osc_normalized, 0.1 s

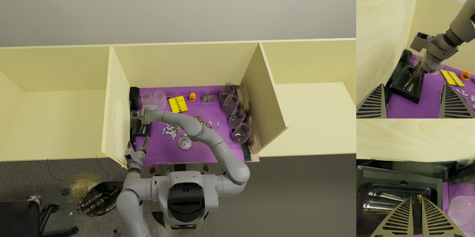R 555 265 35, 29 27 -92, 95 -2 30, 17. L 348 265 157, 92 1 -39, 14 -94 30, 119. Camera -121 33 1352, 46 -2 -89, -4 -100 0

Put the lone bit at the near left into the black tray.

[-0.048, -0.054, 0.044, -0.023, 0.016, 0.035, 0.43, 0.000, 0.000, 0.000, 0.000, 0.000, 0.000, -0.98]
